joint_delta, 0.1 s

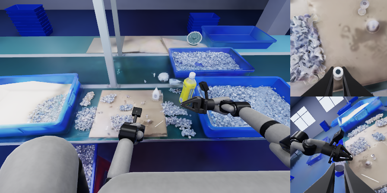R joints -21 33 -24 -62 44 9 -90, 515 -131 182, 0 100 0, 82 0 -57, 13. L joints 24 5 -15 -119 -13 60 -4, 474 98 32, 57 -9 -82, -21 -98 -3, 12. Torso joints 707. Base. Camera 65 60 691, 70 -1 -71, -1 -100 1

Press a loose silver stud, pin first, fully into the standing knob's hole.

R500500500500500500500487 L429489489546500597477496 B500500500
